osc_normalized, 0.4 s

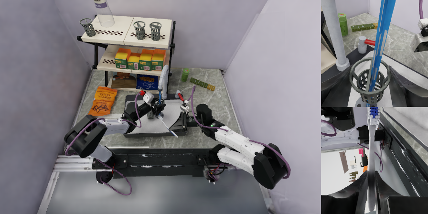R 141 -48 171, 12 96 -27, 6 -28 -96, 12. L 304 3 187, 58 -81 8, -81 -57 11, 57. Camera -131 33 864, 51 -3 -86, -3 -100 2

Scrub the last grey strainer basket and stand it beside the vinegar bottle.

[0.001, -0.001, 0.003, -0.004, 0.003, -0.001, 1.00, 0.000, 0.000, 0.000, 0.000, 0.000, 0.000, -0.03]
